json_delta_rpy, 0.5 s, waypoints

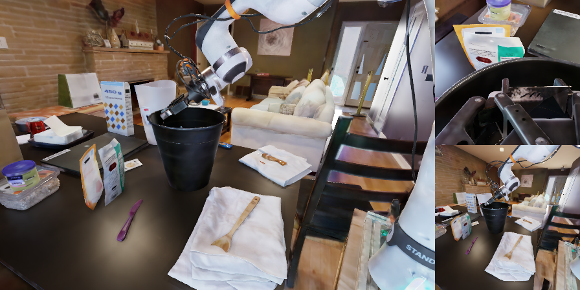R 739 29 282, 56 60 -57, 72 -69 -3, 55. Camera 166 502 487, 53 -75 -40, -80 -59 4

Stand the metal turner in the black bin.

{"arm": {"position": {"x": 0.7, "y": -6.6, "z": -23.7}, "rotation": {"roll": 0.1, "pitch": 0.4, "yaw": -1.8}, "grip": 0.17}}
